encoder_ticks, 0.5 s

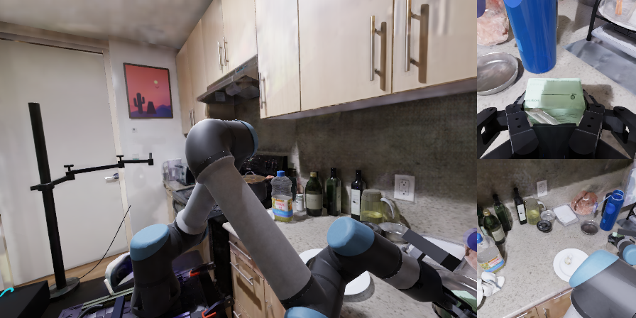R joints -241 -54 104 -192 -66 -18, 567 -533 98, 70 -42 -57, -52 -85 -1, 59. Camera 22 -658 468, 42 90 -10, 90 -43 -6
-691,1439,3230,-131,1295,1845,59

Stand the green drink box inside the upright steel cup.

-691,1439,3231,-131,1295,1845,74
